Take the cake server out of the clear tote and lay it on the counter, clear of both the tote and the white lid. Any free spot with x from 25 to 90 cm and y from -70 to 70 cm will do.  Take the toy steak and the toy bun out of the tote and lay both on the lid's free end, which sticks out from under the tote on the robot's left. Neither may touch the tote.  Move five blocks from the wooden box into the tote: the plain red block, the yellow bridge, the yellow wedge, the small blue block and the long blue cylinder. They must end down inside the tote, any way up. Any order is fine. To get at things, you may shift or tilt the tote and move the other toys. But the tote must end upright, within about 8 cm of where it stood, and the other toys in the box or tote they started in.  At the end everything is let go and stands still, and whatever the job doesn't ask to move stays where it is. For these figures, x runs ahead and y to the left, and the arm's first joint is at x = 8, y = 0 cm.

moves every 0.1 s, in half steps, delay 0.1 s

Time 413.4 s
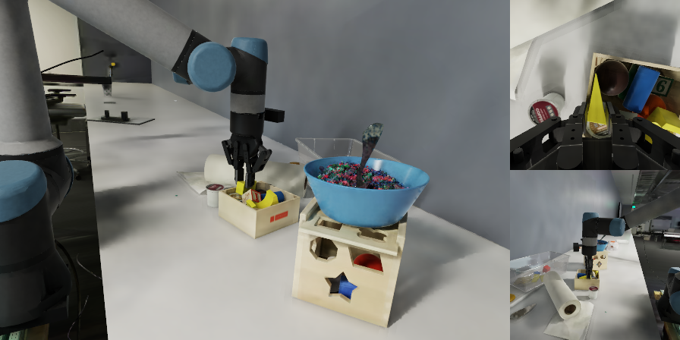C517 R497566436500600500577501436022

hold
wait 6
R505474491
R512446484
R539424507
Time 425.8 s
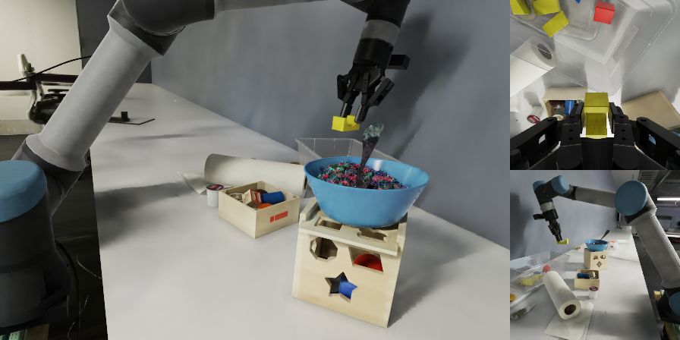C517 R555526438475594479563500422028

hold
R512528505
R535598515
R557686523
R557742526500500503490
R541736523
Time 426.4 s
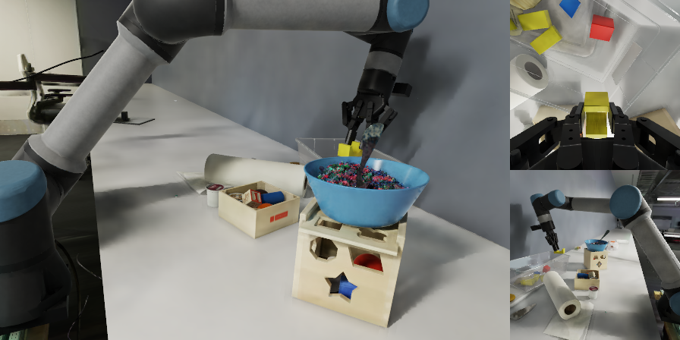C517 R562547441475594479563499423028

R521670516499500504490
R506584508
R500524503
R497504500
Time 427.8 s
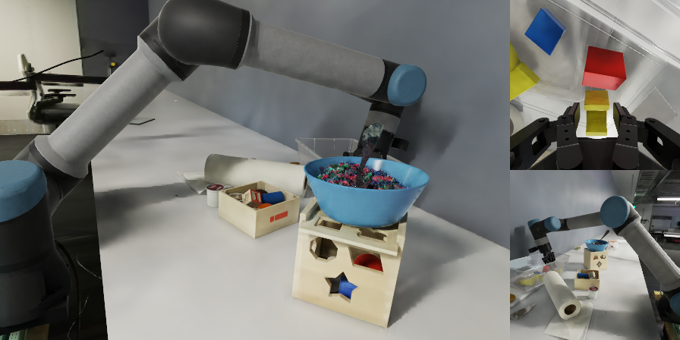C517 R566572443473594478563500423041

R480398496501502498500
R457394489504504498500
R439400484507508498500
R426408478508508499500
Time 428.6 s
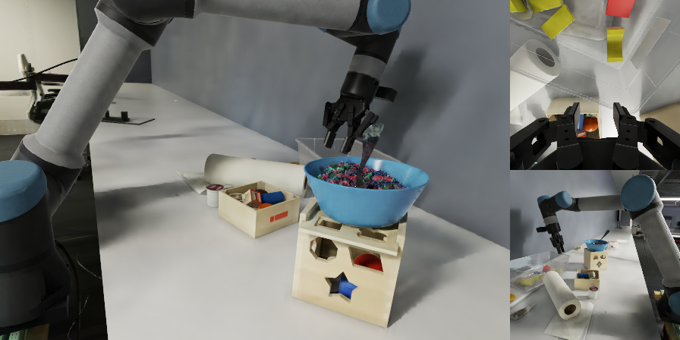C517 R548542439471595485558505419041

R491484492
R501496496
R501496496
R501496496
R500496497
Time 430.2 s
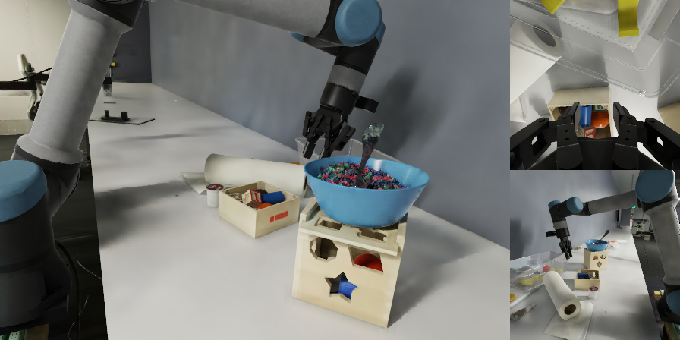C517 R534551434470595492553509416041

R408572478508510499500
R422558483507508501500
R448538489504504501500
R479516497
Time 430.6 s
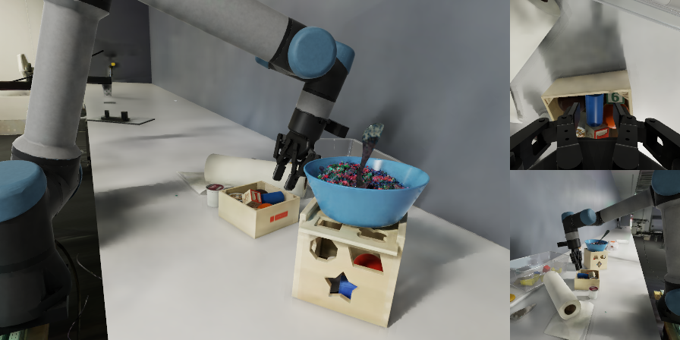C517 R518564431469595498548514413041

R497502500
R502500501
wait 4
R497514500
R490540499502500501500
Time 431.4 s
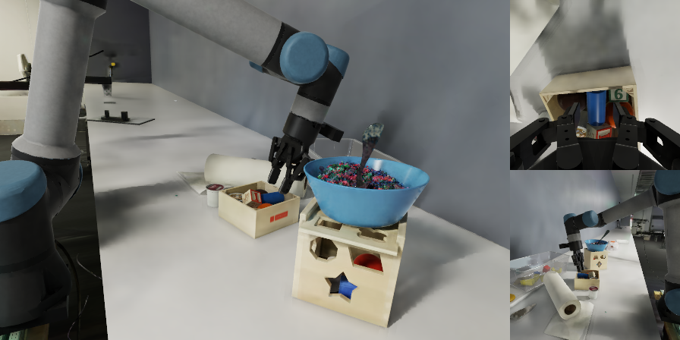C517 R516565430469595499547514413041

R486552498
R490534499
R497512500
hold
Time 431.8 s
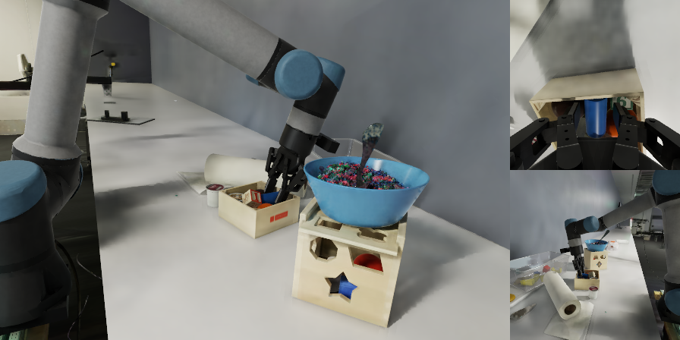C517 R514571430469595499547515413041

hold
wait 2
R500502500502500501463
R500502500502500501463
R500500500502500501464
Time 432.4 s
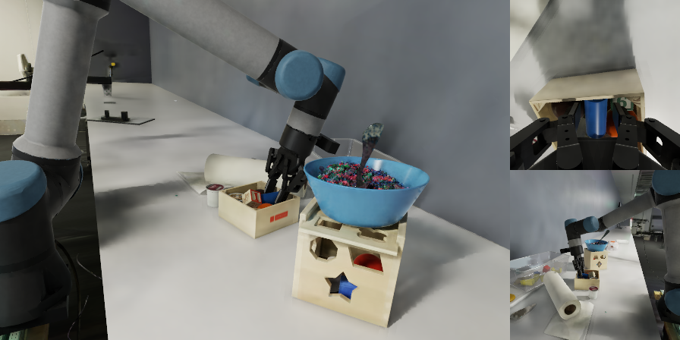C517 R514572430469595500547515413040

R500500500500500500478
R500500500500500500478
R500500500500500500478
R504472490
R510446479
R534414485500504497490
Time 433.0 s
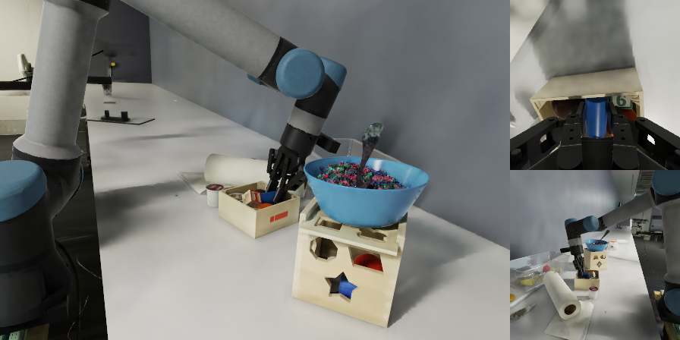C517 R515569429468595500547516413026

R555404498500508494490
R580408524498514490490
R589422541498516490490
R596432551497518492490
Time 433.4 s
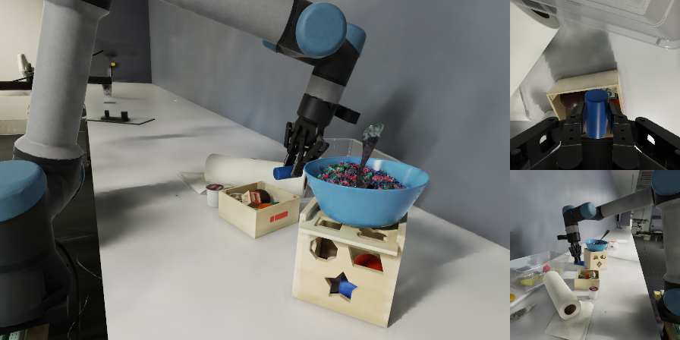C517 R525553430472596501543514411026

R596432551497518492490
R594434553497518492490
R594434553498518490490
R578446544498516493490
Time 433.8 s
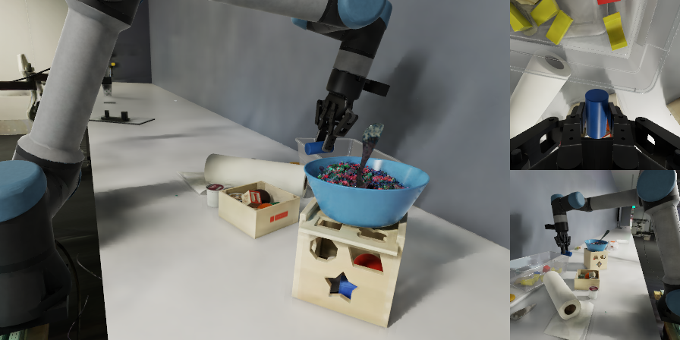C517 R543541440477597502533510406026

R562456535498512493490
R530478521498506496490
R512490511
hold
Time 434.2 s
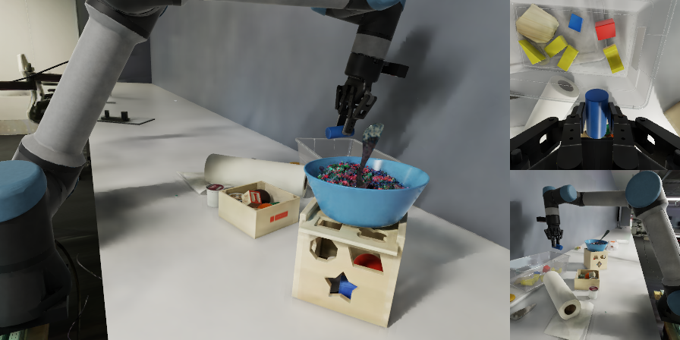C517 R553534445481598502526507404026

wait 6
R503510503500502500490
R512542511498510496490
R524582521495520490490
R529618528492530485490
R526638531492534482490
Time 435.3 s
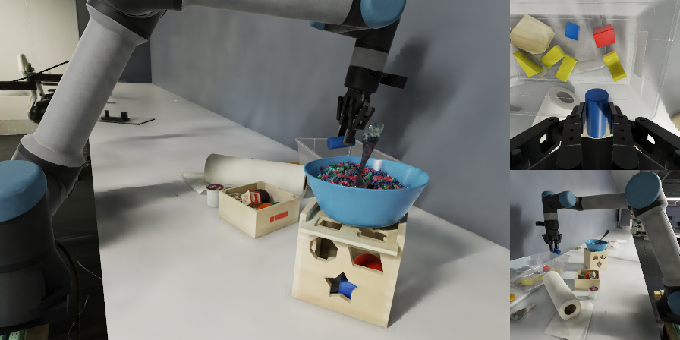C517 R556543448486599502519505402026

R518642531494536482490
R509630529496534483490
R502606523498528487490
R497570513499518492490
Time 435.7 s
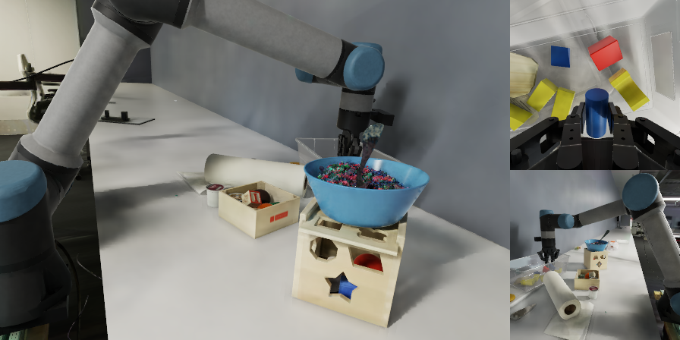C517 R560567453497600500497500400026

R496534505500508497490
R497512500
R498504499
hold
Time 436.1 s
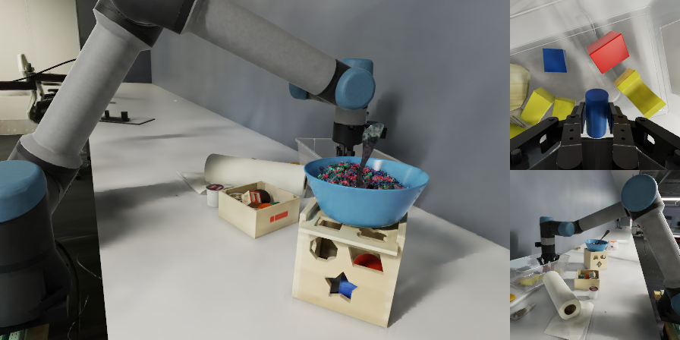C517 R559573455500600500491500400026

hold
hold
R500502500500500500514
R500502500500500500513
R500502500500500500513
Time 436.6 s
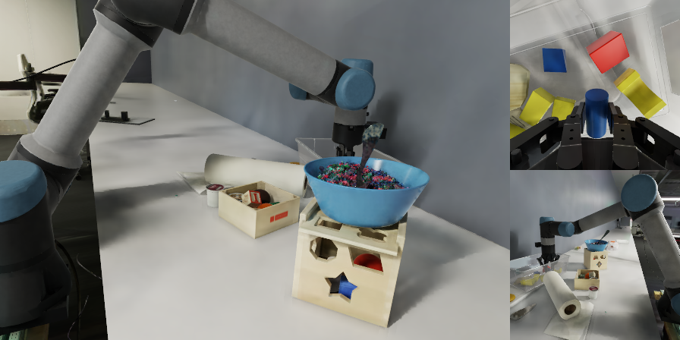C517 R559573454500600500491500400029

R500500500500500500507
R500474500
R500448500
R502410501
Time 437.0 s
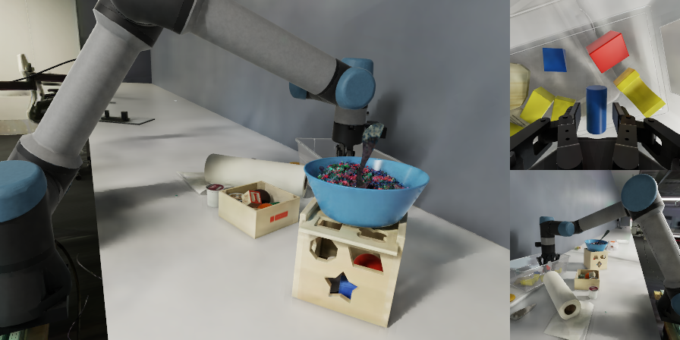C517 R559571454499600500491500400039

R503388503
R505372507501500498518
R505372512500500497518
R505374515500500497536
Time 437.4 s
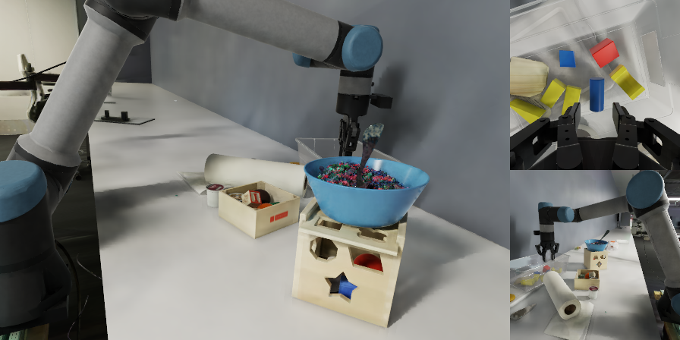C517 R560553455499600500491500400046

R505374515500500497524
R505394512501500498528
R504414511501500498516
R502454507500500500509
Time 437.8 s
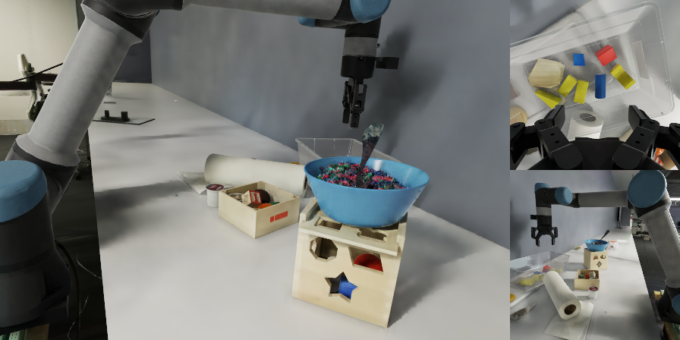C517 R561533457500600500491500400080

R502480504
R500498503
R499496502
R499496502
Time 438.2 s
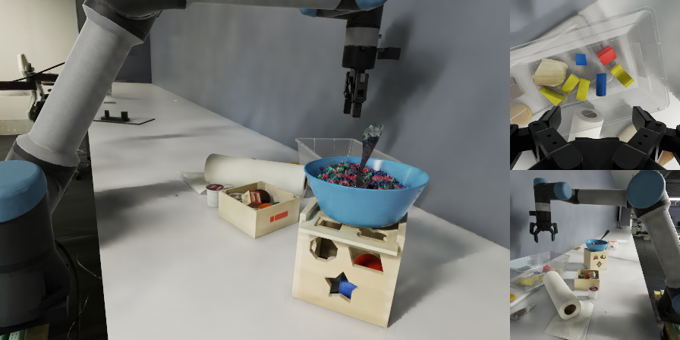C517 R561529458499600500491500400085

R500496500
R500496500
hold
hold
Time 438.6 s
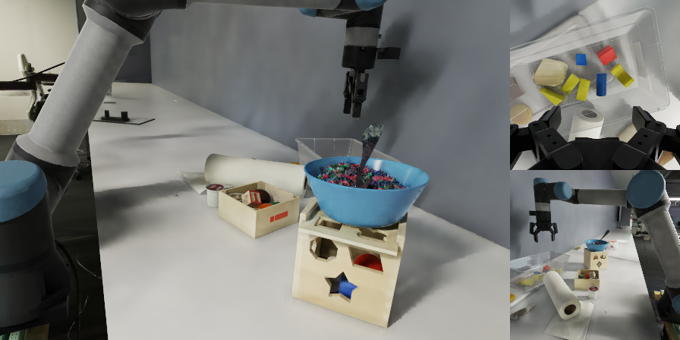C517 R561529458500600500491500400085

hold
hold
hold
hold
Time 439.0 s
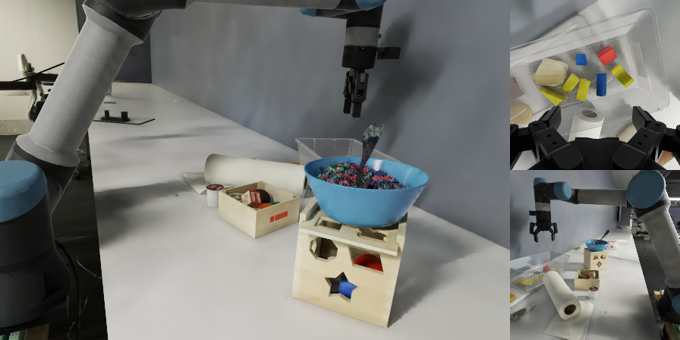C517 R561529458500600500491500400085

hold
hold
hold
hold
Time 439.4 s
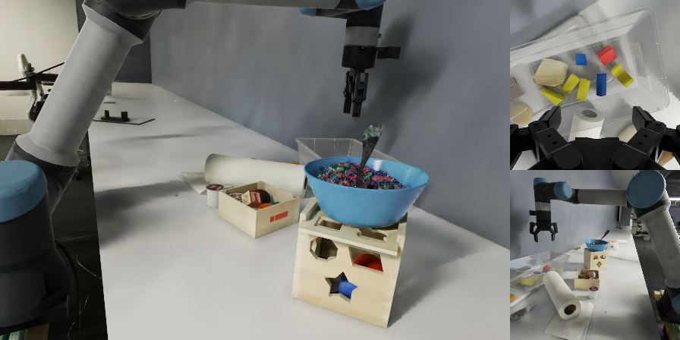C517 R561529458500600500491500400085

done
